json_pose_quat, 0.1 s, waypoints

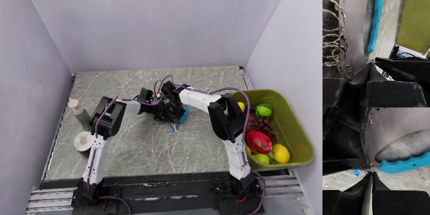R 348 -73 34, 14 13 -98, 61 -79 -2, 2. L 363 -49 27, -8 -91 -42, -5 -41 91, 2. Camera -141 19 881, 57 -2 -82, -6 -100 -2
{"right": {"position": [0.348, -0.073, 0.034], "rotation": [0.038, -0.943, -0.319, -0.087], "gripper": 0.002}, "left": {"position": [0.363, -0.049, 0.027], "rotation": [0.540, 0.840, -0.045, -0.021], "gripper": 0.002}}

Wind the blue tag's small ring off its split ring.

{"right": {"position": [0.348, -0.074, 0.032], "rotation": [0.030, -0.940, -0.330, -0.075], "gripper": 0.000}, "left": {"position": [0.364, -0.049, 0.026], "rotation": [0.540, 0.840, -0.044, -0.023], "gripper": 0.000}}
